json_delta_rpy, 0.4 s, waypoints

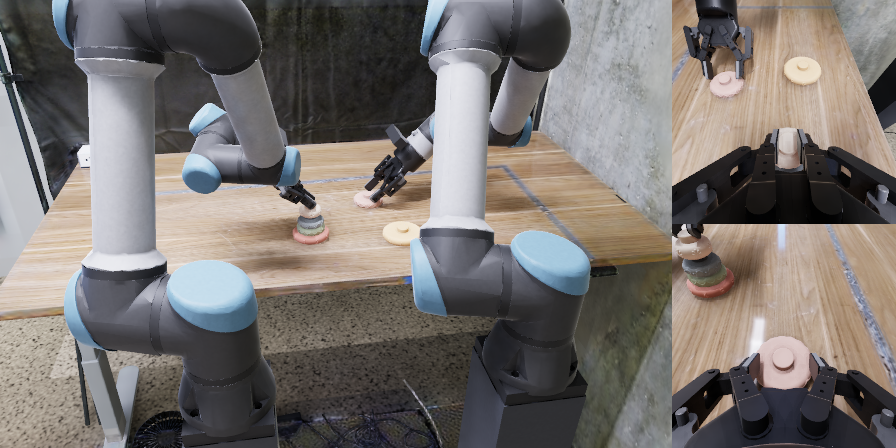R 627 -110 30, 1 71 -71, 100 0 0, 58. L 486 72 99, 0 -71 -71, -100 0 0, 20. Camera -651 167 713, 85 -12 -51, -15 -99 -1

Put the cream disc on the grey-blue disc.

{"right": {"position": {"x": -1.8, "y": 1.0, "z": -2.0}, "rotation": {"roll": 0.0, "pitch": 0.4, "yaw": 0.1}, "grip": 0.67}, "left": {"position": {"x": -0.9, "y": -0.1, "z": -9.0}, "rotation": {"roll": 0.0, "pitch": 0.1, "yaw": 0.0}, "grip": 0.04}}
